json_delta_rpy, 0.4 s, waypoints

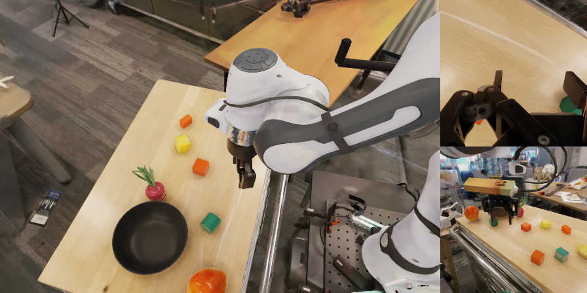R 435 -49 82, 2 2 -100, -43 90 1, 70. Camera 384 329 722, 15 -57 -81, -97 -26 0

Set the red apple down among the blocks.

{"arm": {"position": {"x": -3.7, "y": 56.5, "z": 15.4}, "rotation": {"roll": -0.9, "pitch": 0.7, "yaw": 9.4}, "grip": 0.88}}
